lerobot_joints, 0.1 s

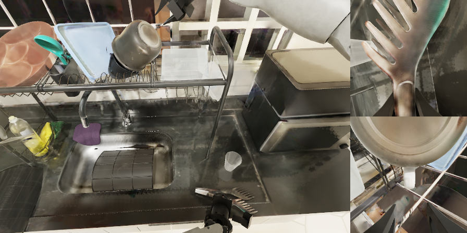R joints -98 -21 87 61 -6 36 50, 780 96 578, 21 71 -67, 12 66 74, 35. L joints 0 18 -60 -104 -70 38 32, 376 -140 38, 67 -36 -64, -64 15 -75, 20. Torso joints -119. Base. Head 0 49. Camera 158 59 786, 66 -1 -75, -1 -100 0
{"right_j1.pos": -97.9, "right_j2.pos": -21.4, "right_j3.pos": 87.3, "right_j4.pos": 60.9, "right_j5.pos": -5.7, "right_j6.pos": 35.9, "right_j7.pos": 50.0, "right_grip.pos": 39, "left_j1.pos": 0.4, "left_j2.pos": 18.3, "left_j3.pos": -59.6, "left_j4.pos": -104.2, "left_j5.pos": -70.0, "left_j6.pos": 38.4, "left_j7.pos": 32.4, "left_grip.pos": 23, "t1.pos": -119.3, "forward.pos": 0.0, "left.pos": 0.0, "turn_left.pos": 0.0, "pan.pos": 0.0, "tilt.pos": 48.8}

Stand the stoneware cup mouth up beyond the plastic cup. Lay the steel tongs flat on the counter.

{"right_j1.pos": -97.9, "right_j2.pos": -21.4, "right_j3.pos": 87.2, "right_j4.pos": 60.9, "right_j5.pos": -5.7, "right_j6.pos": 35.9, "right_j7.pos": 50.0, "right_grip.pos": 40, "left_j1.pos": 0.5, "left_j2.pos": 18.3, "left_j3.pos": -59.5, "left_j4.pos": -103.7, "left_j5.pos": -70.0, "left_j6.pos": 38.4, "left_j7.pos": 31.8, "left_grip.pos": 0, "t1.pos": -119.3, "forward.pos": 0.0, "left.pos": 0.0, "turn_left.pos": 0.0, "pan.pos": 0.0, "tilt.pos": 48.8}
